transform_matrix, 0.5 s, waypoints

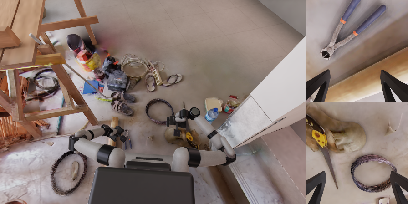R 360 -178 338, 1 1 -100, 4 100 1, 89. L 344 262 114, 7 -16 -98, -81 56 -15, 70. Camera -107 -7 1415, 52 0 -85, 4 -100 3
right matrix: -0.999 0.039 0.008 0.360 0.039 0.999 0.012 -0.178 -0.007 0.012 -1.000 0.338; gripper: 0.089
left matrix: -0.579 -0.812 0.075 0.344 -0.811 0.564 -0.157 0.262 0.085 -0.152 -0.985 0.114; gripper: 0.070

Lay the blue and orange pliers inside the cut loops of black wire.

right matrix: -0.999 0.039 0.008 0.360 0.039 0.999 0.012 -0.178 -0.007 0.013 -1.000 0.338
left matrix: -0.946 -0.325 0.000 0.353 -0.325 0.945 -0.035 0.206 0.012 -0.033 -0.999 0.099; gripper: 0.071
